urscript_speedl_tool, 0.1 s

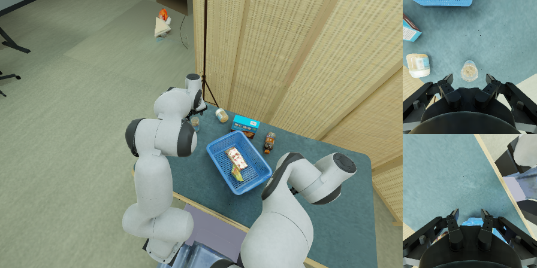R 434 814 202, 1 100 1, -88 1 -48, 56. L -43 908 696, 0 100 -1, -87 -1 -48, 85. Camera 1055, 0 85 53, 100 0 0

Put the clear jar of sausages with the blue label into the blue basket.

speedl(in_tool([0.000, 0.000, 0.000, 0.00, 0.00, 0.00]), a=5) # right
rq_move(86) # right
speedl(in_tool([0.004, -0.003, 0.143, 0.00, 0.00, 0.00]), a=5) # left
rq_move(1) # left
